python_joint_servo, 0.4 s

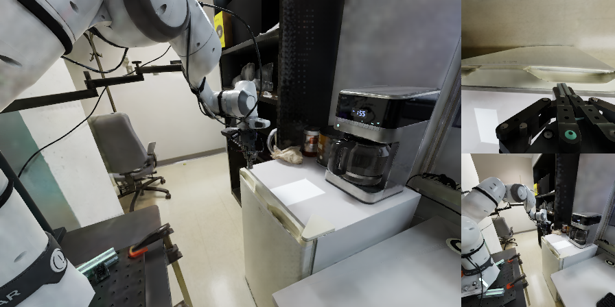R joints 30 52 3 -85 -11 128 43, 583 339 66, -6 -17 -98, 7 98 -17, 0. Camera 246 -297 463, 33 85 -42, 92 -40 -7
arm.servo_j([0.523, 0.906, 0.048, -1.483, -0.189, 2.230, 0.753])
arm.gripper.move(0.000)

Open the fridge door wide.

arm.servo_j([0.523, 0.956, 0.070, -1.422, -0.166, 2.169, 0.731])
